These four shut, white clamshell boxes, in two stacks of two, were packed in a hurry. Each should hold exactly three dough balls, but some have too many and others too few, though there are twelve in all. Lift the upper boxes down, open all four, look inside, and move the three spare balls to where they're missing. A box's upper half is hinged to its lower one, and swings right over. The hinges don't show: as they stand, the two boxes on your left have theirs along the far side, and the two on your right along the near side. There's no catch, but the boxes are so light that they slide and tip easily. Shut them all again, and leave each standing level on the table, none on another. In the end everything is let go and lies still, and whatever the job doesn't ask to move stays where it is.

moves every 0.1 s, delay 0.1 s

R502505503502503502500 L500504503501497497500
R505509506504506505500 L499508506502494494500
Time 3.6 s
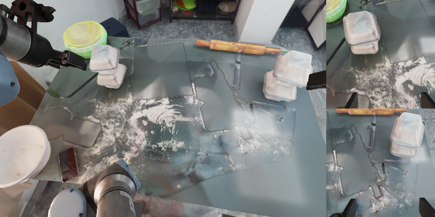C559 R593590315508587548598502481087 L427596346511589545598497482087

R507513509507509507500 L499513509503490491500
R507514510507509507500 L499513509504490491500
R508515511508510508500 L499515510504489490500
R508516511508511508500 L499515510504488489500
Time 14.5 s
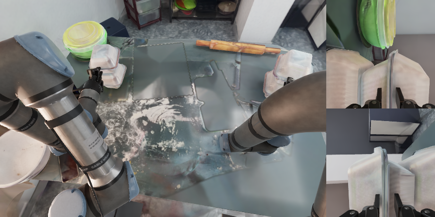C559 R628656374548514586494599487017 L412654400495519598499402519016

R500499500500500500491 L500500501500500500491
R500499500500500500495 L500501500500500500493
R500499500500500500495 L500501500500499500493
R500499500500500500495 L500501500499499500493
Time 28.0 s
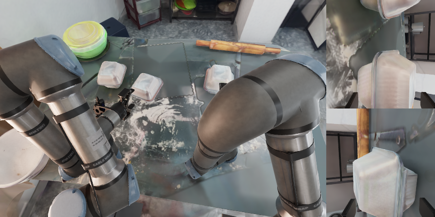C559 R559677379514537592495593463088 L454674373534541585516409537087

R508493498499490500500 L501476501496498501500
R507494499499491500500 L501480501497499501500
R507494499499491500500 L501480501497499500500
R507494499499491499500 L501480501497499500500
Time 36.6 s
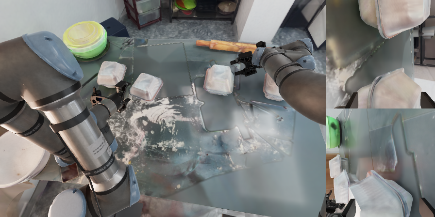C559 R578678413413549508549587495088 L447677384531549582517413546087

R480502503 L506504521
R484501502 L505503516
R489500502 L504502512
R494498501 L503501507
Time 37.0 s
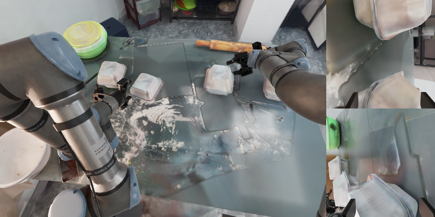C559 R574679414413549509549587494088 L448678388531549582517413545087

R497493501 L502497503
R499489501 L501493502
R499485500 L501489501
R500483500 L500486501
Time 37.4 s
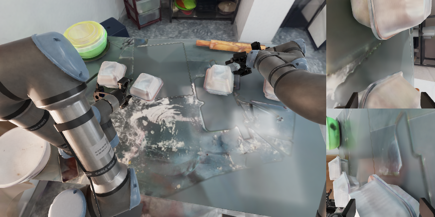C559 R573679415413549509549587494088 L449678389531549582517413546087

R500481501 L500485500
R500480501 L500485500
R500479501 L501484500
R500479501 L501484501
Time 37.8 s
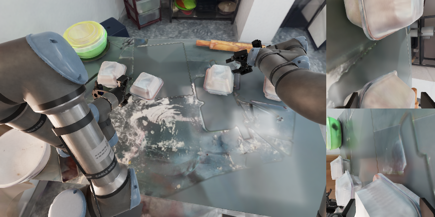C559 R573675415413549509549587494088 L449674390531549582517413545087

R499478499 L502483502
R498478498 L503482503
R498477496 L503482504
R497477495 L503481506
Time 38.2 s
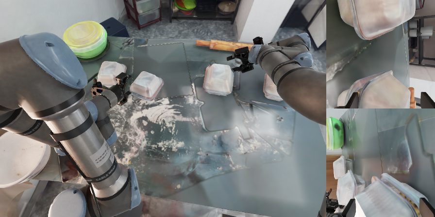C559 R572671414413549509549587494088 L449670390531549582517413546087

R498482496 L502486505
R498487497 L501490504
R499491498 L501494502
R499494499 L500497501
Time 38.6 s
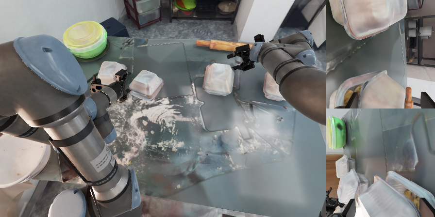C559 R572667413413549509549587494088 L449667391531549582517413546087

R499495499
R500496500
R500497500
R500498500
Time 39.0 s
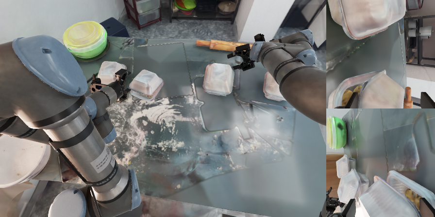C559 R572666413413549509549587494088 L450666391531549582517413546087

hold
hold
hold
hold
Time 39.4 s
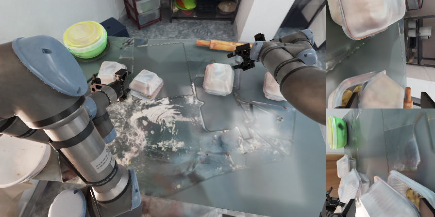C559 R572666413413549509548587494088 L449666391531549582517413546087

hold
R496492492506495498500 L508491507499500502500
R491484484512490496500 L516483514497500504500
R487478476517485493500 L524475521493499508500
R485474471521482491500 L529471525490498512500
R486476472520483492500 L528474524488497514500
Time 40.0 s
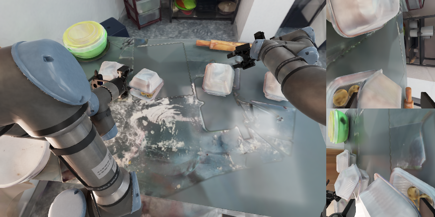C559 R570663410414551507551586505088 L452663394529552580520414548087

R489479474518484493500 L525478520488497514500
R491483477515486494500 L522482517489497514500
R493486480513488494500 L519485515489497513500
R494488481512489494500 L518488513490497513500
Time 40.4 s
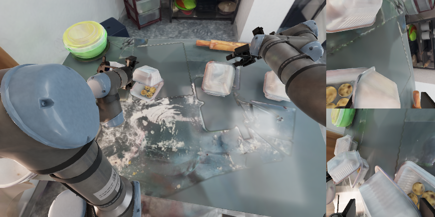C559 R567657404417555504554580525088 L459658399521562576528422556087

R495490482512489495500 L519490512490497513500
R495490483512490495500 L519492511490496513500
R495491483512490495500 L520492511490496513500
R496493486509492496500 L516494508492497510500
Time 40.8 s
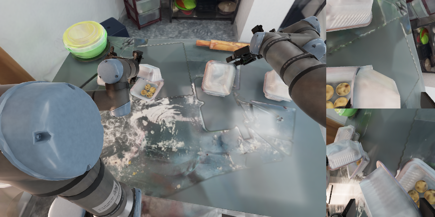C559 R566654400419559502555574538088 L463655402511570570535431563087

R497494487509492496500 L517495508492497509500
R497494487509492496500 L517496507492498509500
R497494486509491496500 L519497508492497510500
R497494485510491496500 L520497508491497510500
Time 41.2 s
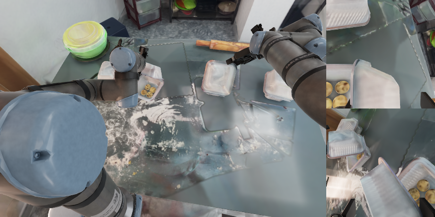C559 R565653397421561502555569548088 L467654405503575566539438569087

R497495486509492496500 L519498507492497510500
R497496486509492496500 L519498507492498509500
R497497486509492496500 L520499507492498509500
R497497485510491496500 L521500507492498510500
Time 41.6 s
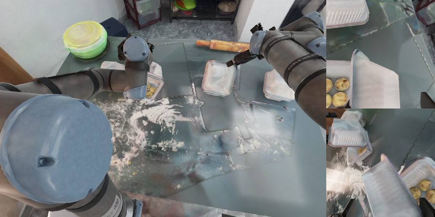C559 R564651393423564501553563557088 L472653406496580560542447573087

R496497485510491495500 L522500507492497510500
R497497486509492496500 L520500507492497509500
R496499487509492496500 L520501507492497509500
R496500487509492496500 L521502507492497509500
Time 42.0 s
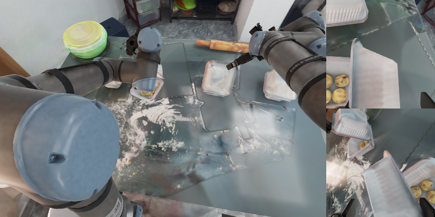C559 R563650390425567501551556565088 L477653408488583555544455578087

R496501487510491496500 L521502507492498510500
R496502487510491495500 L522503507492498510500
R496502488510492496500 L520503506493498509500
R496503488510492496500 L520504506493498509493
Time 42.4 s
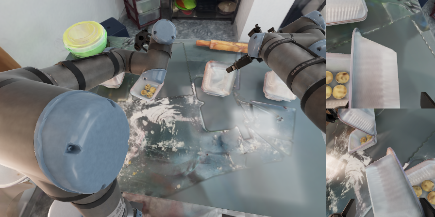C559 R562650387428569501548549573088 L482653410480585549546464581087

R496504489510491496500 L520505506492497509493
R496505489510491496500 L521506506492497510493
R495505489510491495500 L522507506491497511490
R496505490509492496500 L519507506492497510500
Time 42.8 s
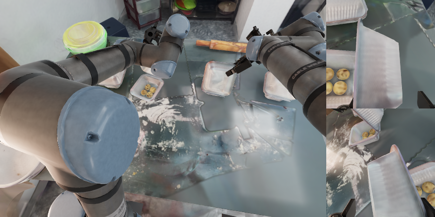C559 R561651384430571502544541580088 L487654411472586543547473584080

R496506489510491496500 L518509507491497510493
R496507489510491495500 L517510508491497511493
R495508488511490495500 L517512508490497512500
R495508488511490495500 L517513509490497512500
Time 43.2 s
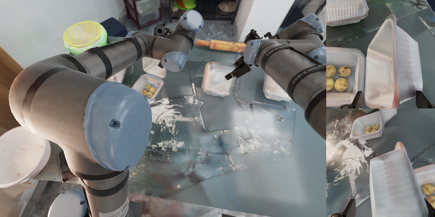C559 R560652382433574503539533586088 L491656413464586536547483587075

R496508487512489495500 L515515509490500513500
R496508486513489495500 L512517510490503513500
R497508486513488494500 L509519511490505513500
R498507487512490495500 L507518510491506511500
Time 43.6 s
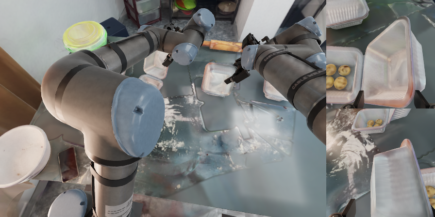C559 R559654378436576504533522592088 L495659415455584529547495588073

R499508486513489494495 L504519510490509510500
R500508485513488494495 L502520510490512510500
R500508483514487494495 L501521510490514510500
R501508482515487494490 L500522510490516510500
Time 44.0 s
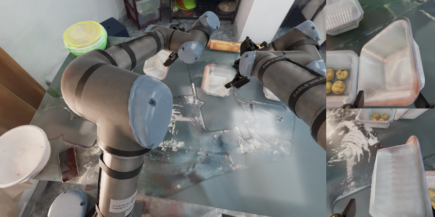C559 R558656375439579507524511596086 L496663418449582526553506584073

R502509480516486493495 L499522510490517510500
R503509480516486493500 L499522510490517510500
R504511480514488494488 L499519510491515509500
R505512480512491495493 L500517509492514508500
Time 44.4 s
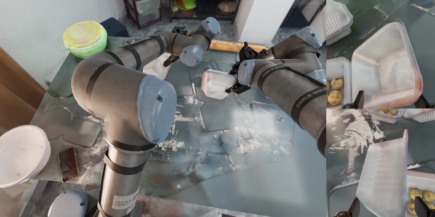C559 R559657371442581510513497599078 L496668420446580527563518575073

R506513480510493495493 L500515508492512507500
R507514480510494496493 L500514508493512507500
R506514481509495496500 L500513507493511506500
R506516484507498497500 L500512507494510506500
